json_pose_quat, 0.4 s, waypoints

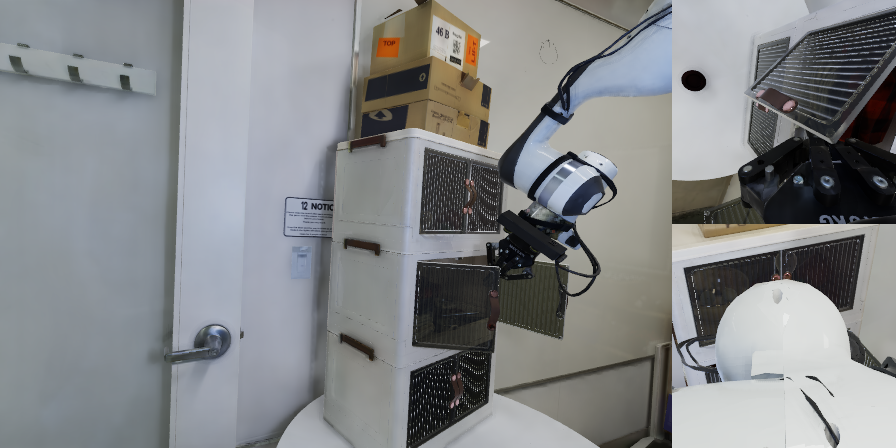R 581 -187 473, 53 13 -84, 82 18 55, 0. Camera 152 570 628, 82 -57 -4, -57 -82 5
{"arm": {"position": [0.581, -0.187, 0.473], "rotation": [0.176, 0.597, 0.749, 0.225], "gripper": 0.000}}

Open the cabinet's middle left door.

{"arm": {"position": [0.554, -0.157, 0.472], "rotation": [0.174, 0.602, 0.749, 0.216]}}
